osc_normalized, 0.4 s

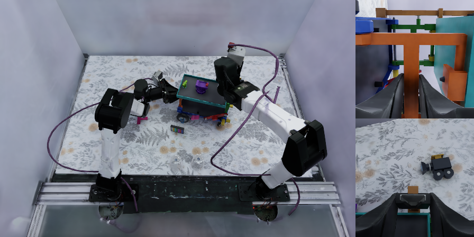R 428 -168 251, 91 -26 -31, -28 -96 0, 32. L 419 23 118, 32 -95 0, 0 0 100, 14. Camera -194 36 937, 50 1 -86, 0 -100 -1

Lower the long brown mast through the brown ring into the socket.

[0.000, 0.004, -0.004, 0.004, -0.009, -0.011, -0.03, 0.000, 0.000, 0.000, 0.000, 0.000, 0.000, 1.00]
